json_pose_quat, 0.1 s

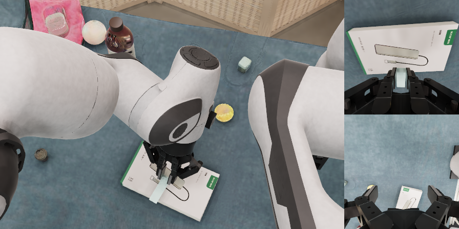R 324 -243 302, -3 0 -100, -100 -1 3, 85. L 280 -9 75, -36 11 -93, -32 -95 2, 17. Camera 18 -69 1003, 40 7 -91, 18 -98 0
{"right": {"position": [0.324, -0.243, 0.302], "rotation": [0.009, 0.711, -0.703, -0.012], "gripper": 0.085}, "left": {"position": [0.280, -0.009, 0.075], "rotation": [0.025, -0.967, 0.163, 0.192], "gripper": 0.017}}

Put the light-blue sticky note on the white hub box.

{"left": {"position": [0.276, -0.011, 0.065], "rotation": [0.025, -0.975, 0.130, 0.177], "gripper": 0.000}}
